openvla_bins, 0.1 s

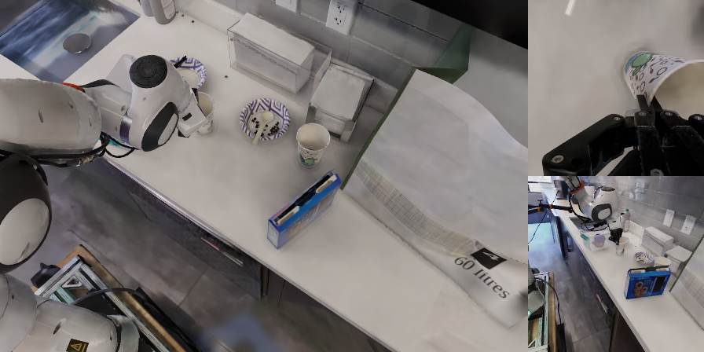R -186 -151 1019, 7 12 99, 16 -98 10, 6. Camera 949, 1 -45 -89

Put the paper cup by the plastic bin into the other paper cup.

128 124 124 128 128 128 20
